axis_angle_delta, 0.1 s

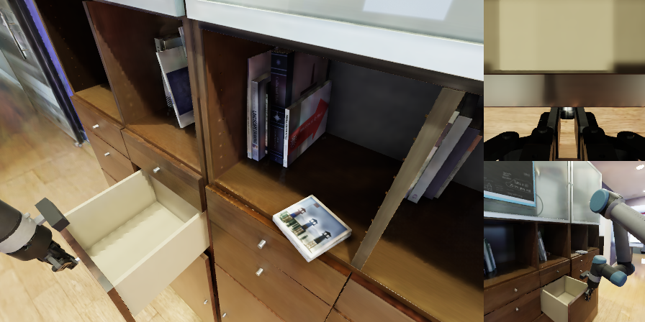R 447 37 -179, 24 0 -97, 0 -100 0, 11. Camera 458 -510 430, 59 49 -64, 64 -77 0

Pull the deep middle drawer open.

position: -0.2 0.0 -0.2; gripper: 3.0
